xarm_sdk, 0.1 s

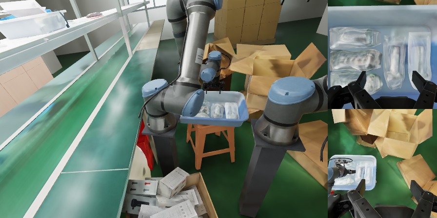R 371 -306 435, 50 2 -87, 1 -100 -1, 87. L 473 10 -89, 22 1 -97, 2 -100 0, 88. Camera -568 -6 543, 75 30 -58, 27 -95 -14
right.set_servo_cartesian([370.9, -306.2, 434.7, -179.4, -29.8, 0.5])
right.set_gripper_position(847)
left.set_servo_cartesian([473.4, 10.3, -88.9, -179.8, -13.0, 0.9])
left.set_gripper_position(850)

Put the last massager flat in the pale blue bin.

right.set_gripper_position(848)
left.set_servo_cartesian([459.6, 32.5, -30.8, -180.0, -12.1, 0.9])
